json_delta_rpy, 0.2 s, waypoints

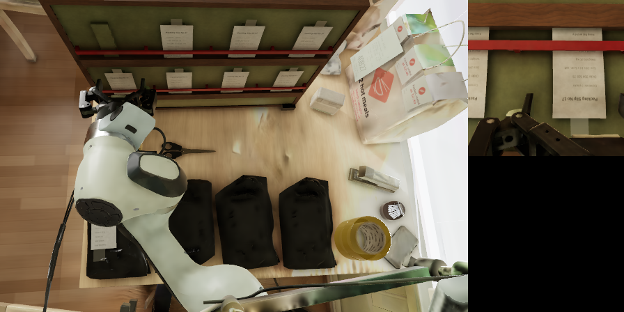R 794 95 206, 86 19 -47, -22 98 -1, 88. Camera 469 -108 899, 28 -9 -96, 14 -98 13

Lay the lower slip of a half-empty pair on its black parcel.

{"arm": {"position": {"x": 6.6, "y": 6.3, "z": -0.2}, "rotation": {"roll": 0.9, "pitch": -0.5, "yaw": 0.2}, "grip": 1.00}}
